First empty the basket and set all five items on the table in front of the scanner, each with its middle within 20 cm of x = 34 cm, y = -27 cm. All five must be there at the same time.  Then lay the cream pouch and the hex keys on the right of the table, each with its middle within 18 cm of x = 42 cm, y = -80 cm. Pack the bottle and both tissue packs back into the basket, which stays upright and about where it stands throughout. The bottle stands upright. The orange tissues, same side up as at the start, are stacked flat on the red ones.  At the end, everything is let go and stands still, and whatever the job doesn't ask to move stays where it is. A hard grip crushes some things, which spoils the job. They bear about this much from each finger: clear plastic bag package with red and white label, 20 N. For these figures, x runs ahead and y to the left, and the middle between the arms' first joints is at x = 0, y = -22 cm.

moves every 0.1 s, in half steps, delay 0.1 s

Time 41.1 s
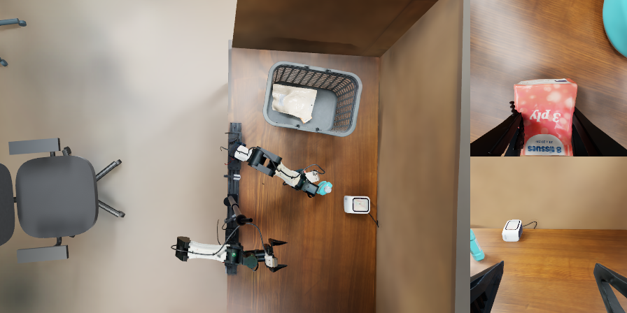C588 R577957141600505504504502400104 L602998232527596509530501405048

L476514493500508508500
L476514493498508506500
L478512493498508506500
L478510493498508506500
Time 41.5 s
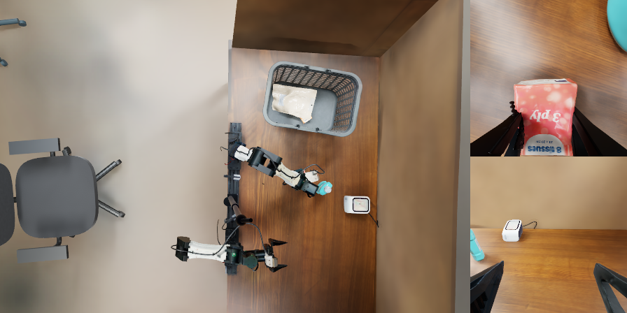C588 R577957141600505504504502400104 L601999232526596510529502404048

L482508493498506504500
L486504495
L494500496
L500496498
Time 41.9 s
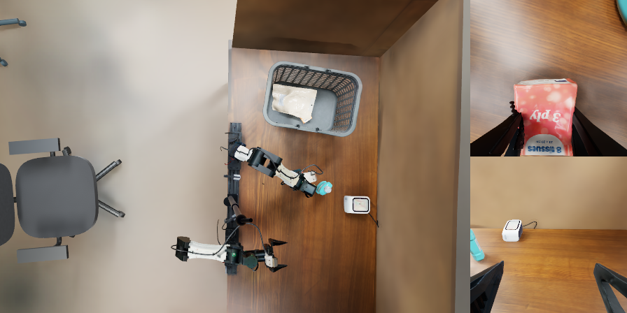C588 R577957141600505504504502400104 L598999231523597509527502404048

L504494498
L502494498
L502494498
L502494500
L502494500
L502494500
L502494500
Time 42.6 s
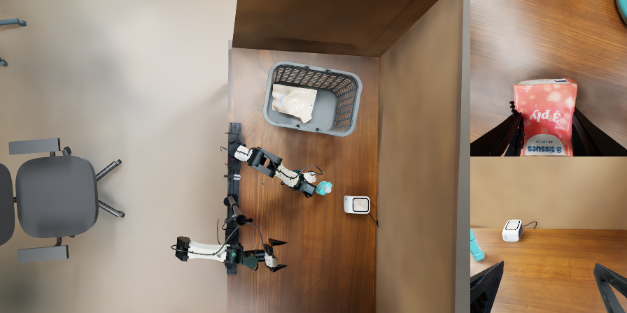C588 R577957141600505504504502400104 L598999231524597508526502404048

L502496500
hold
hold
hold
L500500500500500500531
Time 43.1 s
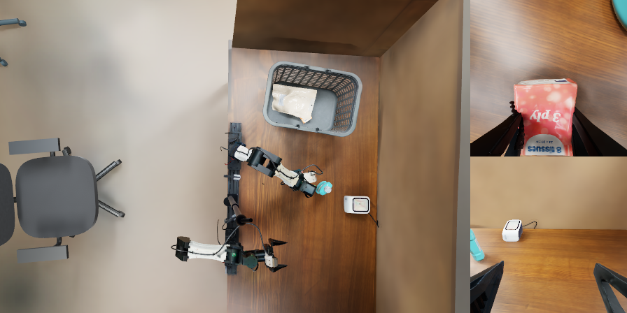C588 R577957141600505504504502400104 L599999231524597508526501404048

L502500502500500500531
L502500502500500500516
hold
hold
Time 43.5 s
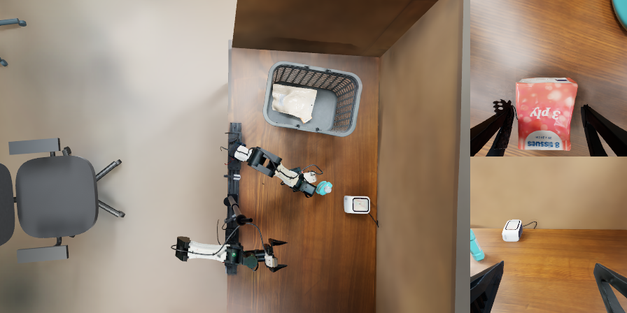C588 R577957141600505504504502400104 L599999231524597508526501404078

hold
L500470500
L500440500
L506394506502502498522
L522360505500502490522
L527348519499504486510
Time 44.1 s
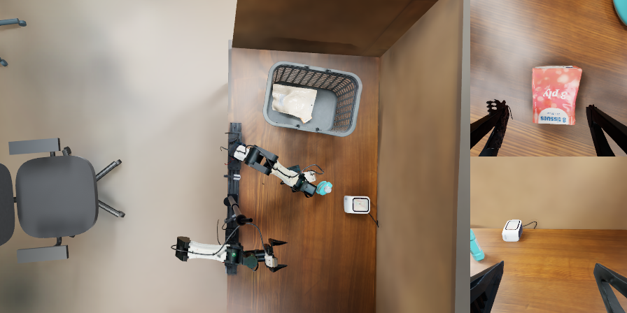C588 R577957141600505504504502400104 L596988232521597510526504403100

L524350537503506486500
L519360557509508488500
L519366571511508487500
L518370581513510485500
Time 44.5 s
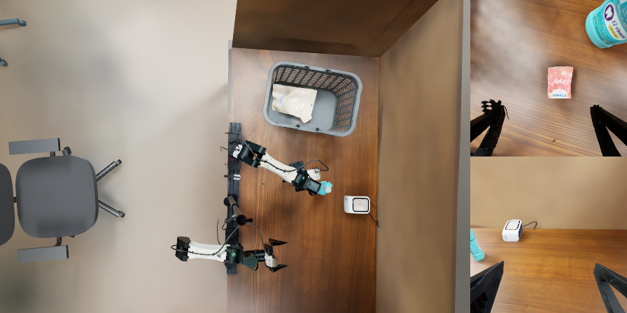C588 R577957141600505504504502400104 L596965239525596511523505403100

L518370587515510485500
L514378591517512485500
L512386592517514487500
L508398594518514489500
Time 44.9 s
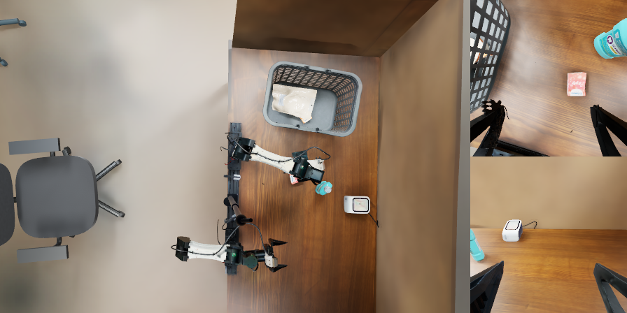C588 R577957141600505504504502400104 L596946253531594516520510403100

L508406594518514489500
L507412606518512491500
L505414620518514493500
L505432614518514495500
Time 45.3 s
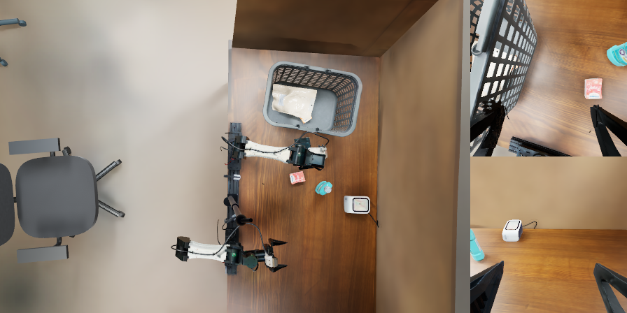C588 R577957141600505504504502400104 L597933268535591521518515403100

L504450598514516497500
L502466584510516502500
L503476556506514502500
L505484556506514504500
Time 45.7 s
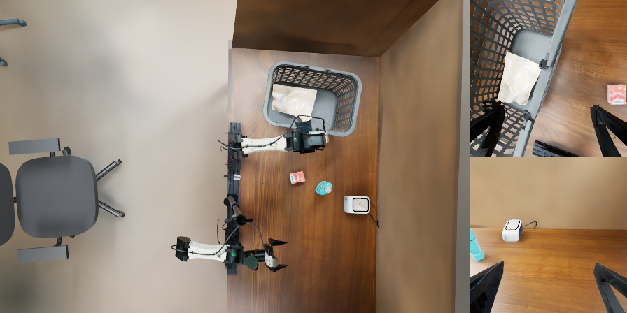C588 R577957141600505504504502400104 L597924286539588527516522404100

L507490566504512506500
L508490582506510506500
L508500586504512510500
L508508584505514512500
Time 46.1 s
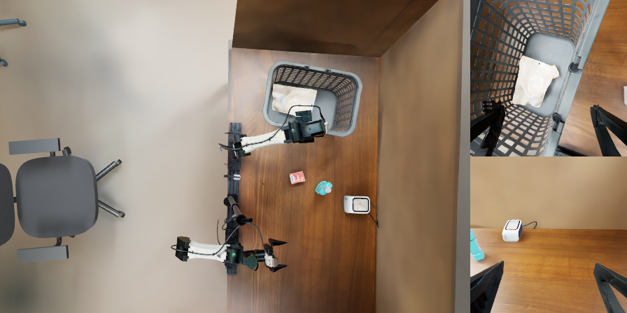C588 R577957141600505504504502400104 L596921299539587529514526404100

L508512584503514512500
L508528578501516516500
L505542576501516518500
L505552572501516520500
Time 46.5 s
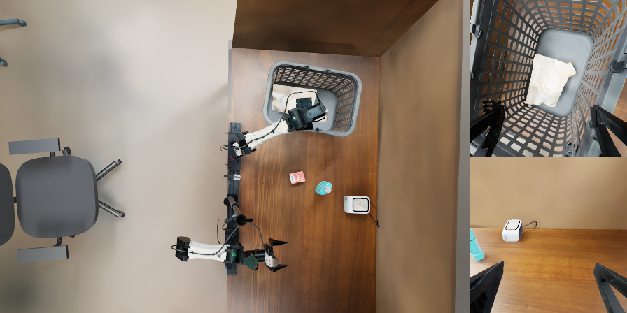C588 R577957141600505504504502400104 L595924312534589530509529405100

L507566564499516520500
L504582554499516524500
L500596548495514528500
L498604540495514530500
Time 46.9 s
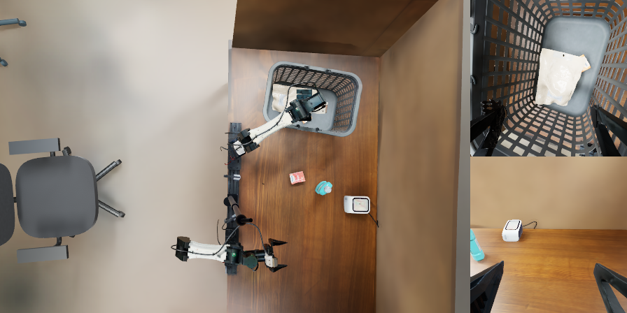C588 R577957141600505504504502400104 L595933321527591530500531405100

L496606536497512530500
L491608530497510530500
L489608523499508528500
L485610515499506528500
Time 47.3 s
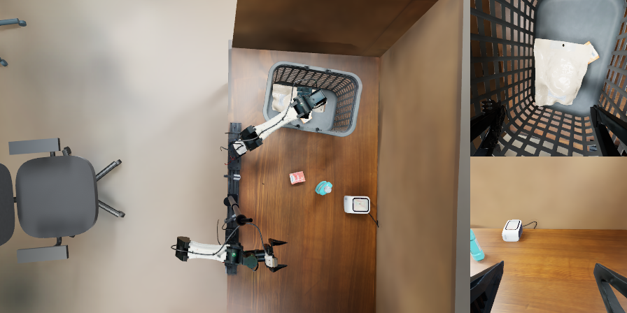C588 R577957141600505504504502400104 L595947325519594528491530405100

L482606505499506528500
L486580503499504522500
L488568497499502518500
L492562492501502516500
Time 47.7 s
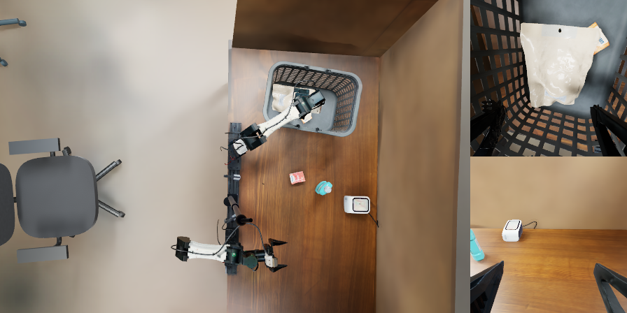C588 R577957141600505504504502400104 L592958326511595529487530405100

L493562486499502514500
L495554488499502512500
L498546494498500508500
L498540496498500506500
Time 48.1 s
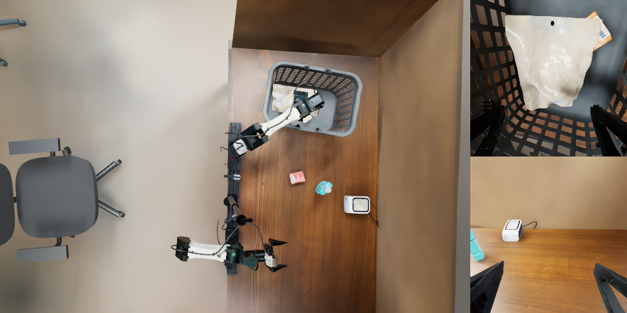C588 R577957141600505504504502400104 L591965324508595529485530406100

L498538496498500506500
L498536496498500506500
L500534496498500506500
L500534496498500506500
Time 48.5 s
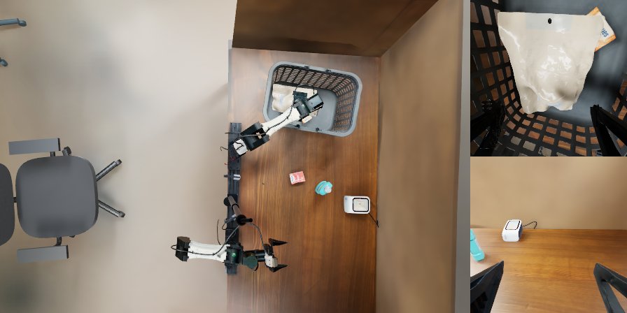C588 R577957141600505504504502400104 L591968324507595529485530406100

L500530496498500506500
L498526496498500506500
L500522496498500506500
L500522496498500506500
